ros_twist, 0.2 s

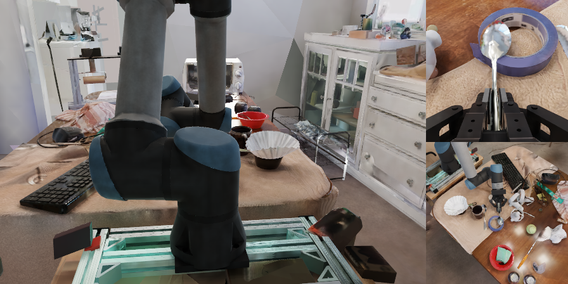R 595 -45 32, 48 -43 -76, -67 -74 0, 9. Camera -559 56 440, 93 -11 -34, -12 -99 0

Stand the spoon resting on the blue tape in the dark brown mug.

twist: {linear: {x: -0.004, y: 0.000, z: 0.009}, angular: {x: 0.00, y: 0.00, z: 0.00}}
gripper: {position: 0.000}
